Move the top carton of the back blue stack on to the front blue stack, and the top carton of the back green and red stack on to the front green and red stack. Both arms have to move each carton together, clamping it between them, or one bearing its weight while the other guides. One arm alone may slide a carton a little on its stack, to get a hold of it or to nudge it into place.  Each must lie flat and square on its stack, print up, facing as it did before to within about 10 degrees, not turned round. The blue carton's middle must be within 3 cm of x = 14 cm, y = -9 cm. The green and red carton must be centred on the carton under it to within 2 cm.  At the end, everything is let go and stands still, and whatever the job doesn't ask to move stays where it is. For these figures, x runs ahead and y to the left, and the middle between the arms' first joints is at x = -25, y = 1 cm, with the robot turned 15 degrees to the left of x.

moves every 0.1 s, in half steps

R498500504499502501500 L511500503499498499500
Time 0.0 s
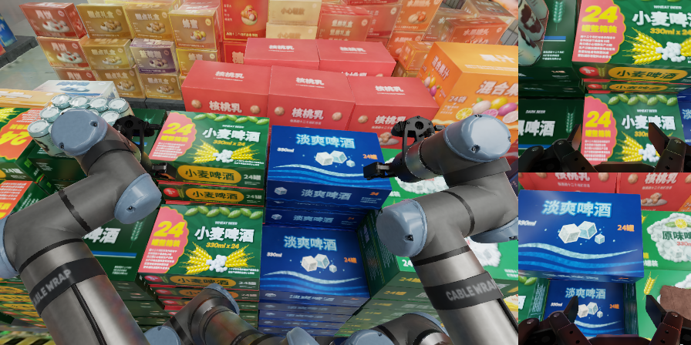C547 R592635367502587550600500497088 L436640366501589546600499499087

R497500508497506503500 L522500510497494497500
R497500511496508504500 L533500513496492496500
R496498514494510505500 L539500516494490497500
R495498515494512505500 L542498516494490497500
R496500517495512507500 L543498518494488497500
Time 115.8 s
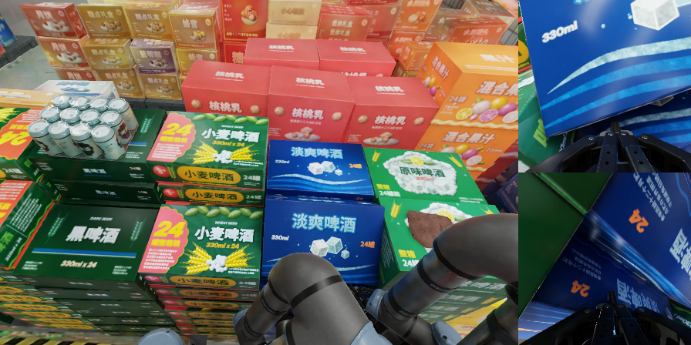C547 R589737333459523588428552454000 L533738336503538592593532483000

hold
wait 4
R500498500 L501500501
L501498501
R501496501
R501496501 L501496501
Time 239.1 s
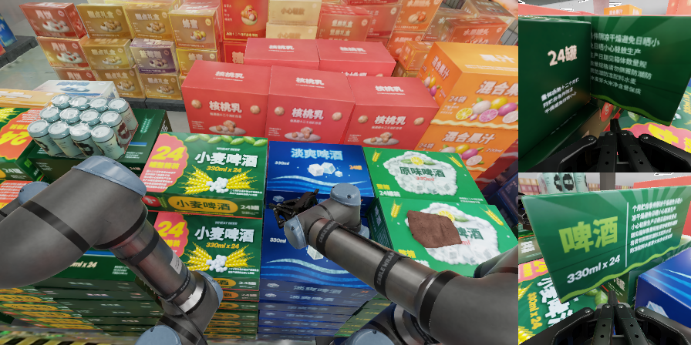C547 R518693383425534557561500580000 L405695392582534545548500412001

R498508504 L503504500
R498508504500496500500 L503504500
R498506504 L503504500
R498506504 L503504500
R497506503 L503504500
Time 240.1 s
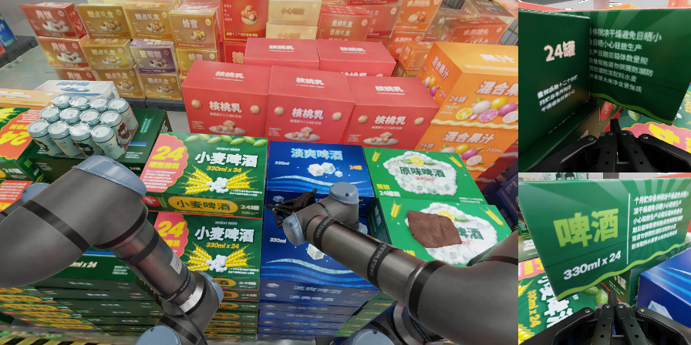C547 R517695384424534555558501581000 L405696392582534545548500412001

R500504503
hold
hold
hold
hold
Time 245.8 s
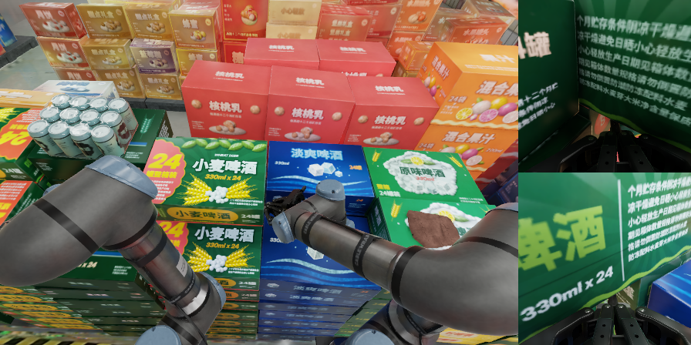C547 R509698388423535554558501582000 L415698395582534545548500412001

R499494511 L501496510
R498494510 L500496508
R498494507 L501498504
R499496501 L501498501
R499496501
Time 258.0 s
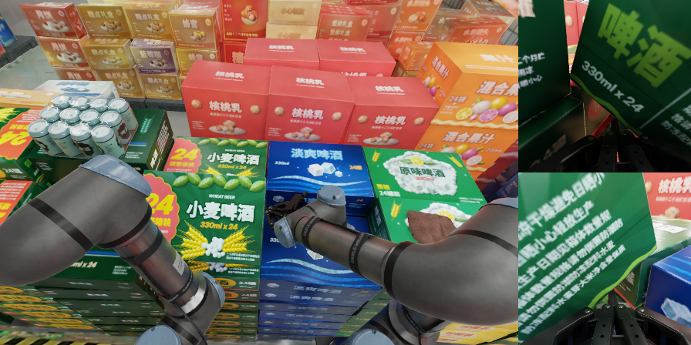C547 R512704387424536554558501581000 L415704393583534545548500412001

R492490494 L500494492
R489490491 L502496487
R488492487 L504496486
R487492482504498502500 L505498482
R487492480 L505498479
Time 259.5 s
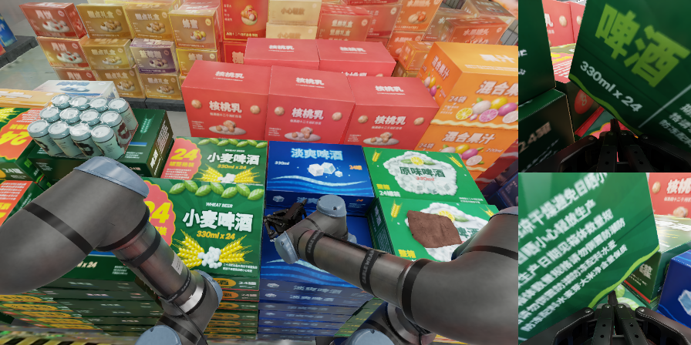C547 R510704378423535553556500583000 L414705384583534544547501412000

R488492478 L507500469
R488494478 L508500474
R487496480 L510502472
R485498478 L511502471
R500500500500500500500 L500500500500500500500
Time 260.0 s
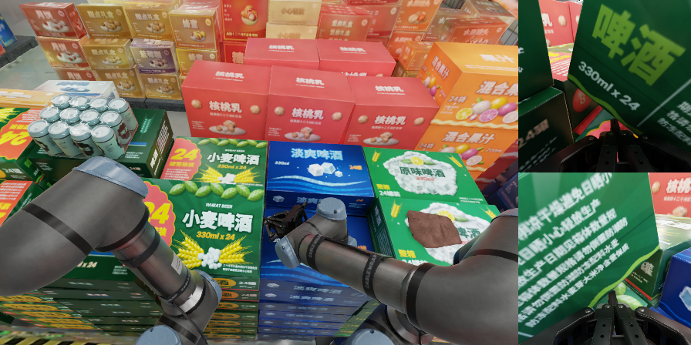C547 R510705377423535553557500582000 L414705384583534544547501412000

R500500500 L500500500
R501498501 L501492507
R501498504 L501490507
R501498504 L500490508
R499490511 L500492508
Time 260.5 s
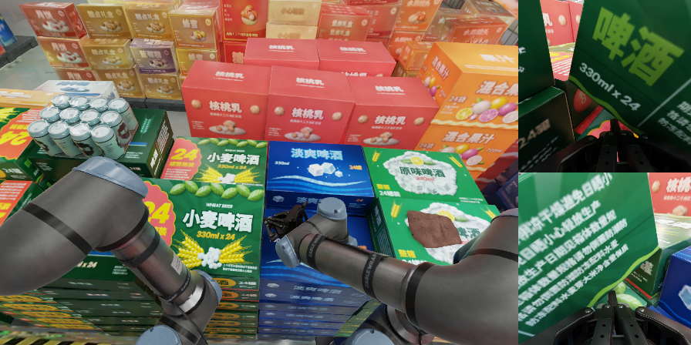C547 R511705377423536553557500582000 L413706384583534544547502412000

R498490510 L497492508
R497490508 L495490510
R496482514 L495490510
R495474518 L495490510
R495474518 L495488513
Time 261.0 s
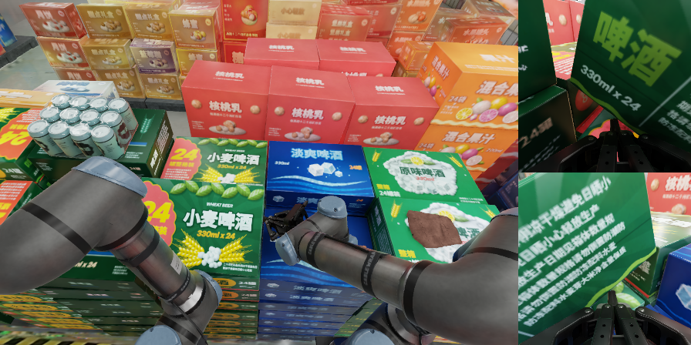C547 R512705378424537553557500582000 L413706385583535544546502411001

R496466525 L496482517
R496468522 L499474523
R494462527 L500466527
R493462525 L502468523
R492464521 L503470521
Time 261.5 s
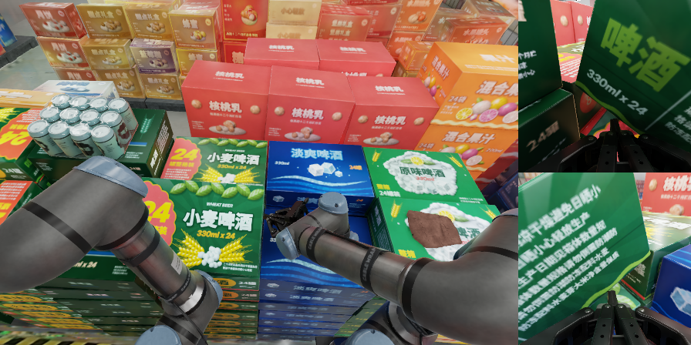C547 R512704380424537553557501582000 L412704387583535544546502411001

R492468518 L503476516
R491474514 L504482510
R491476511 L504482510
R491474511 L504484507
R490476509 L504482507
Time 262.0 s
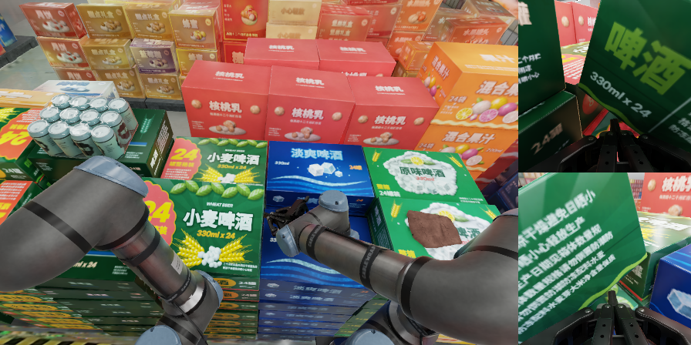C547 R513703381424538553558501582000 L412704388583535544546502411000

R487474509506498503500 L505482506
R487474509506498503500 L505482506
R487474509506498503500 L505480506
R487474509504498504500 L505480506
R485474508506498503500 L507482505
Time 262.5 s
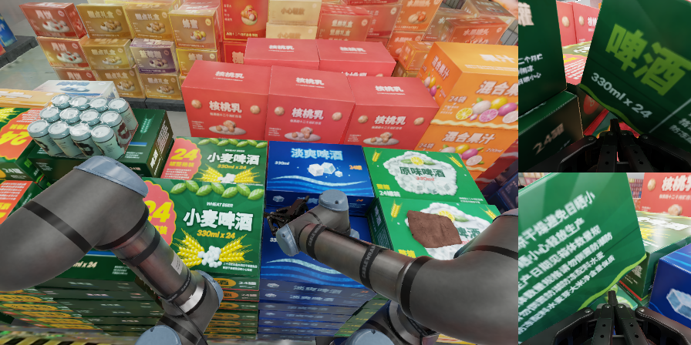C547 R513703381424538553558501582000 L412704388583535544547502411001

R485474508504498504500 L507482505
R487476506506498503500 L507482505
R488478505504498504500 L508484503
R488482505504498504500 L507488502
R490484504 L507490502
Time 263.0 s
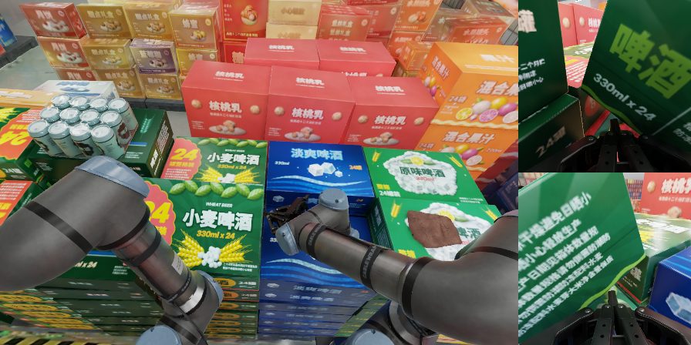C547 R513702381424537553558501582000 L412702388583535544547502412000

R490484504 L507492502
R490484504 L507492502
R490484504504498504500 L508492500499504499499
R489484502506498503500 L507492499499508499499
R490486501506498503500 L507494496497510500499
R492486500506496503500 L509496495497514500499
R492486497506496503500 L507496493497516500499
R490488498505496506500 L509496492497520503499
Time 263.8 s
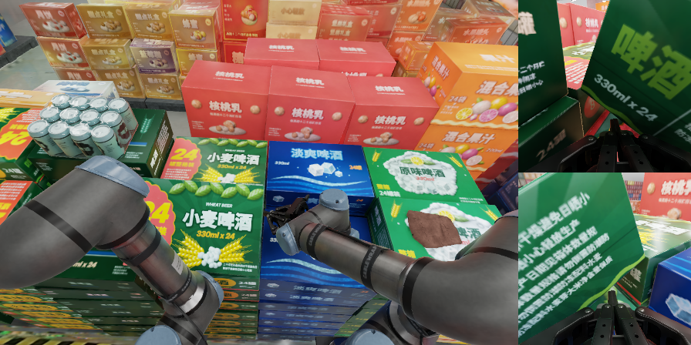C547 R512702381424537553557500582000 L412702388584535541543502410000

R489488497505496506500 L510496491496520501499
R490490495505496506500 L510498491496518501499
R490490495504496504500 L510500491497518500499
R492490494504496504500 L509500489497518500499
R490492492504496504500 L511500488497518500499
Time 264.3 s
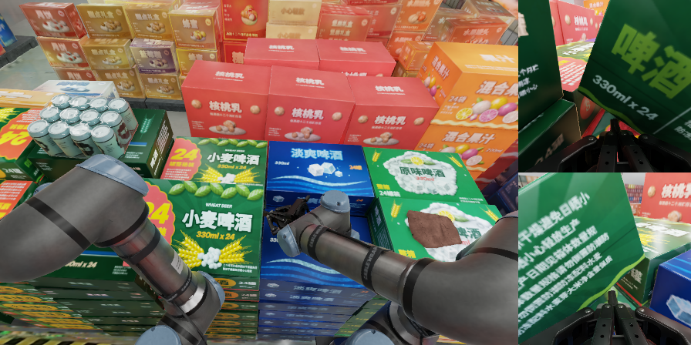C547 R512701381423535554557500582000 L412702388587537533535501406000

R492492494504496504500 L509500489497518500499
R492492494504496504500 L509500489496516501499
R492494494 L509502489496516501499
R493494493 L509502489497512500499
R493496493 L508504490497510500499
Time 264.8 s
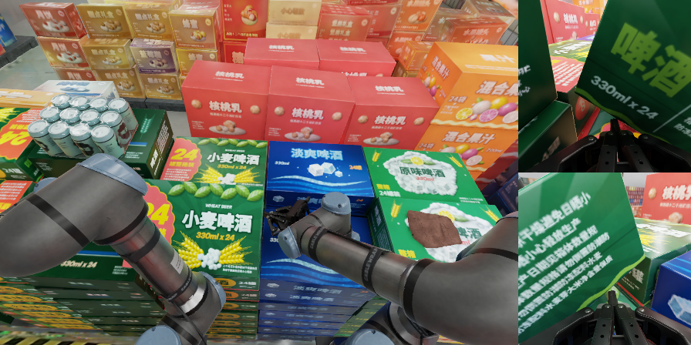C547 R512702380422533553556500583000 L413702387589538526528501404000

R493498493 L508504490499506499499
R493500495 L508506490
R493502495 L506508489
R490504495 L506508489
R489506497 L506510489
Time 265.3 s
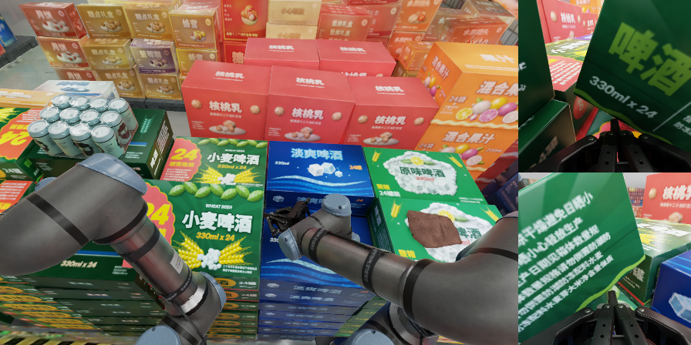C547 R512702380422533553556499583000 L413703386589538525527501404000

R489506497 L508512490
R489506497 L509512489
R489506497 L509510492
R489506497 L509510492
R490504498 L509510492
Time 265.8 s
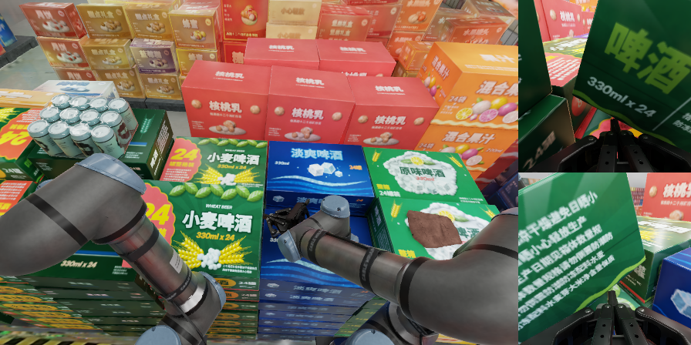C547 R512704380422533553556499583000 L413705386589538525527501404000

R492504497 L509510492
R492504497 L509508492
R492504497 L506508492
R493504495 L506508492
R493504495 L505508493
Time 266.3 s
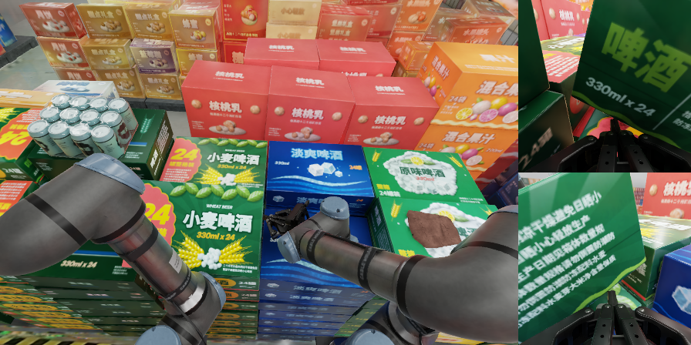C547 R512706380422533553556499583000 L413706385589538525527501404000

R493504495 L505510493
R492504497 L505510493
R492506497 L505510493
R492506497 L503510494
R492506497 L504510496
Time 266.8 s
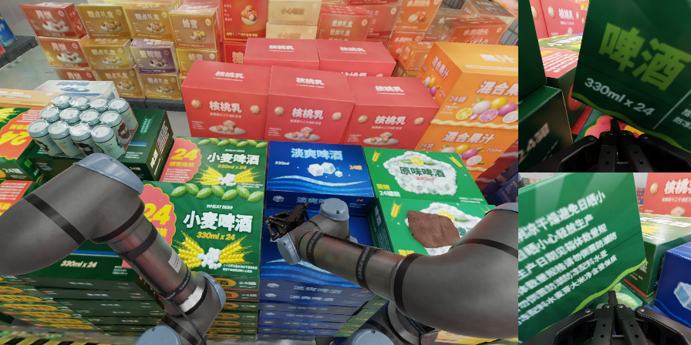C547 R512707379422533553556499583000 L413708385589538525526501404000

R493506498 L504510496
R493506498 L504510496
R492506500 L504510496
R492506500 L504510496
R492508500 L506512497
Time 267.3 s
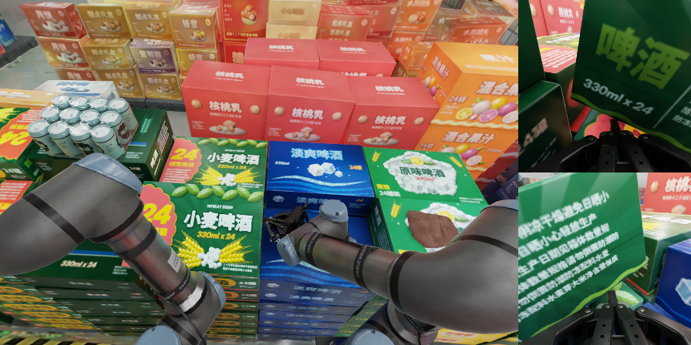C547 R512709379422533553556500583000 L413710385589538525526501404000

R492508500 L506512497
R493508501 L506514497
R493510501 L506514497
R493510501 L506514497
R493510501 L506514497
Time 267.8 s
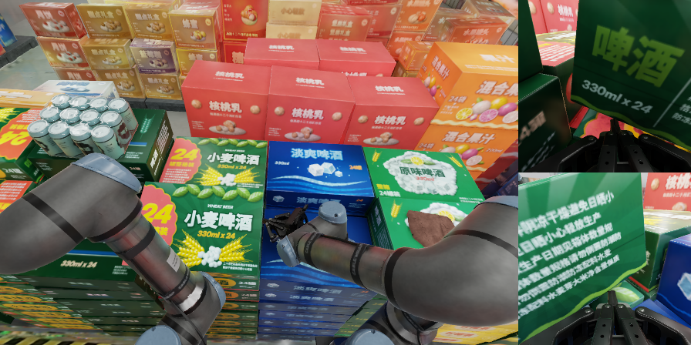C547 R512711380422533553556500583000 L413712385589538525526501404000

R500504500 L499508499
R509498498 L492502497
R519492497 L479496498
R528488499 L470492497
R527486497 L469492498
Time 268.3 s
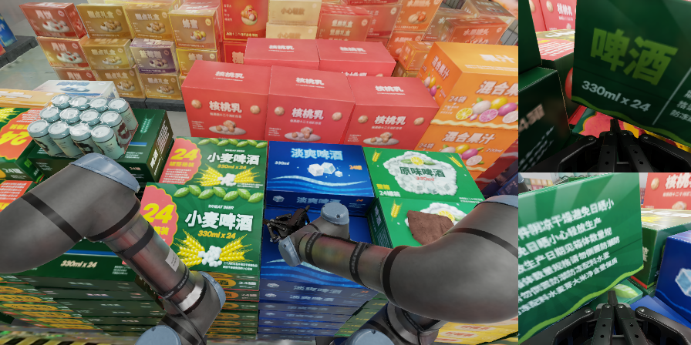C547 R513712379422533553556500583000 L412714385589538524526500403001

R533486497501502501500 L462486500
R544484495 L455480501
R544486495500504500500 L448476499
R543486494500506500500 L442468499
R538486495 L438464500
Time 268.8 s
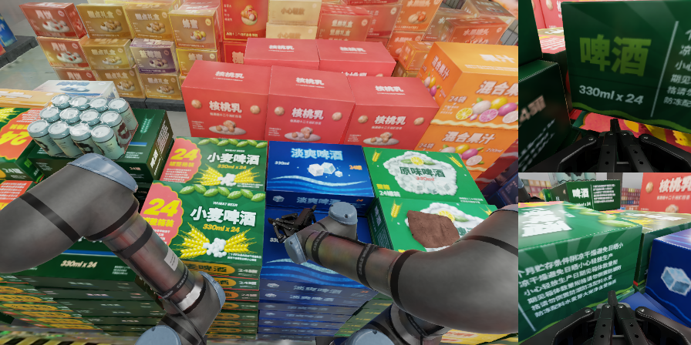C547 R519710379422532554557500582000 L410715385589538524526500403001

R536486495500506500500 L432456500
R530488494 L438464500
R531480496500506500500 L431450498
R533472495500508500500 L439450498
R530456494500508500500 L458444498
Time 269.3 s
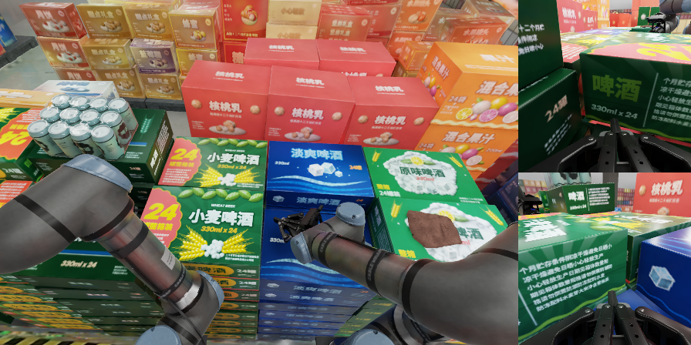C547 R523707378424532556559500580000 L402709385589538524526500403001

R526444496500510500500 L470438497
R519454497500508500500 L482450498
R511464498 L490462498
R504478499 L496476498
R503488500 L499488499
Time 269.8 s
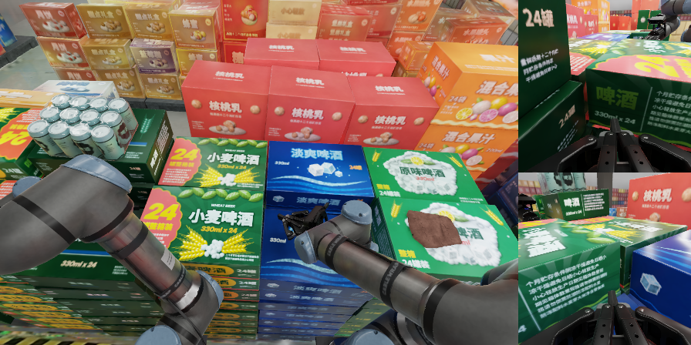C547 R526701378426532559562500578000 L399703385590537524526500403001

R500500500 L500500500
R500500500 L500500500
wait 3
L500504500
L500504500
L500504500
L500504500
L501504499
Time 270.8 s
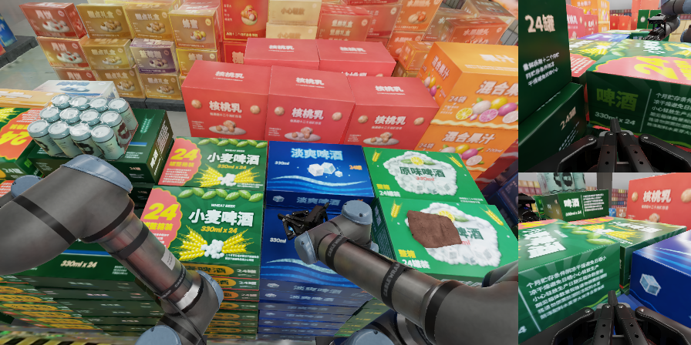C547 R526701378426532559563500578000 L399702385589538524526500403001

L503504500
hold
hold
hold
hold
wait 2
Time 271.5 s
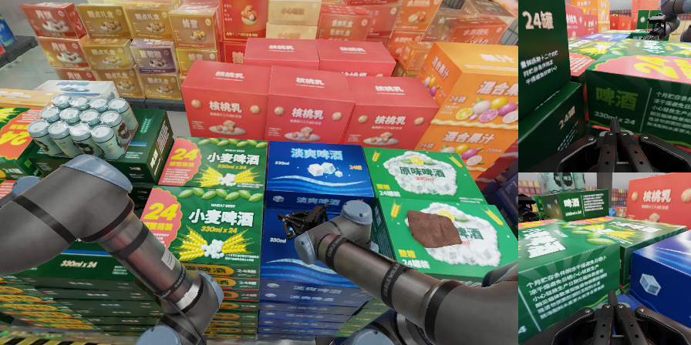C547 R526701378426532559563500578000 L399703385589538524526500403001

R500462492500502500520 L493460493500500500519
R499424482500506500520 L488424484500500500519
R500388476500508500540 L484386474500500500540
R499364472500510500540 L482362465500500500540
R500352470500512500540 L484350461500500500540
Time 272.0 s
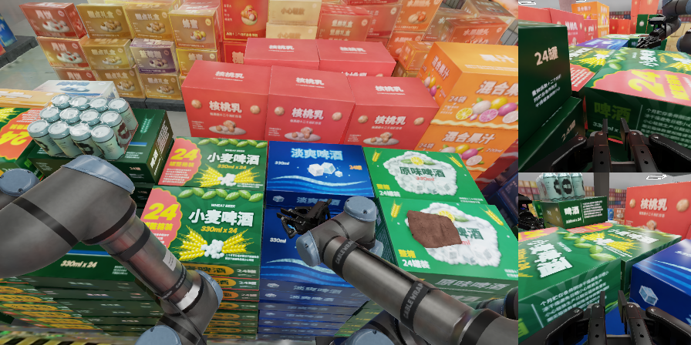C547 R526690375428532561565500576027 L398691382590537524526500403023

R500346470500512500540 L485346460501500501540
R500342470500512500540 L485344457501500501540
R501342472501512501540 L487342455501500501540
R501378477501510501537 L490380466501500501540
R502416485501508501529 L494416476500500500535
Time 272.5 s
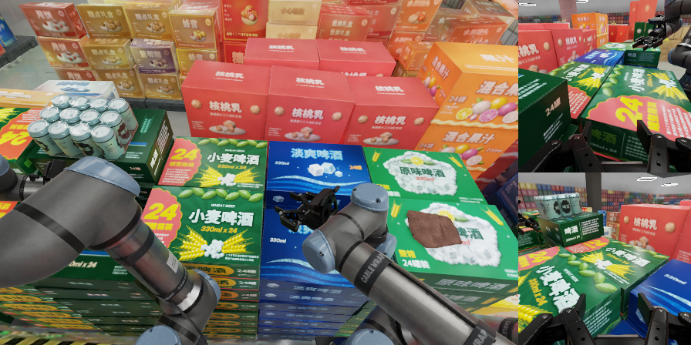C547 R526668371432532566569500572075 L396670376590537524526500403068

R500452492500504500517 L497452484500500500524
R502474496500502500509 L498474491500500500515
R501486499 L499486496501500501505
R500492500 L499492496
R500496500 L500494497
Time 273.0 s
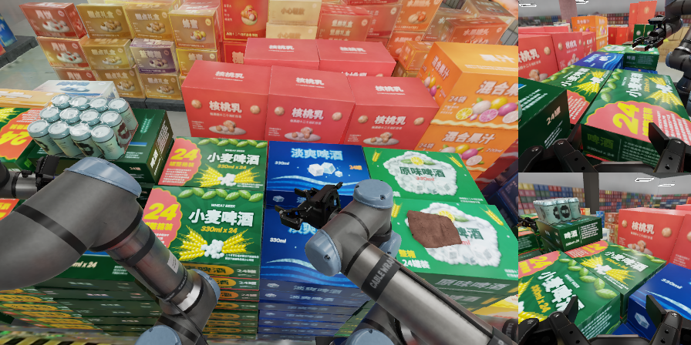C547 R526663370433532567570500571088 L395665375590537524526500403087

hold
hold
hold
hold
hold
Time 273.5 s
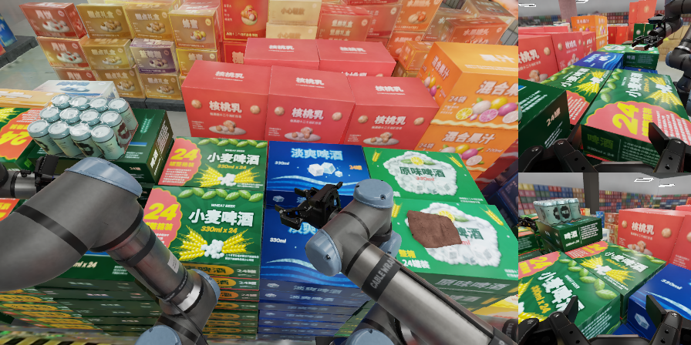C547 R526663370433532567570500571088 L395664375589537524526501403087

hold
hold
hold
hold
hold
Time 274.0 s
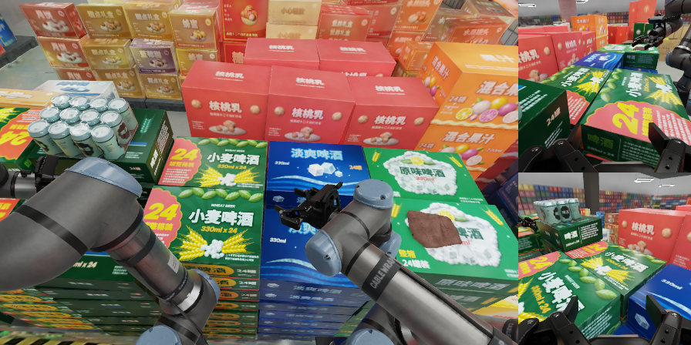C547 R526663370433532567570500571088 L395665375589537524526501403087

hold
hold
hold
hold
hold
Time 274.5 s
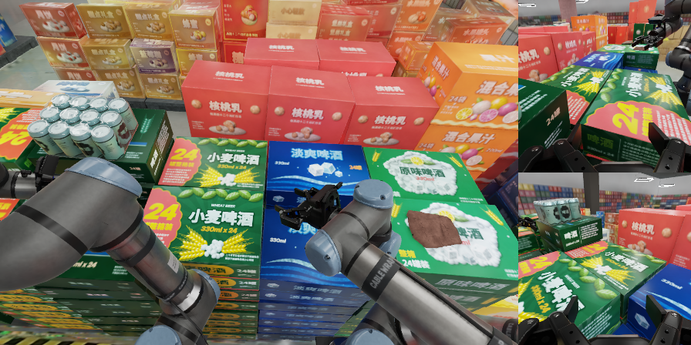C547 R526663370433532567570500571088 L395665375589537524526501403087

done
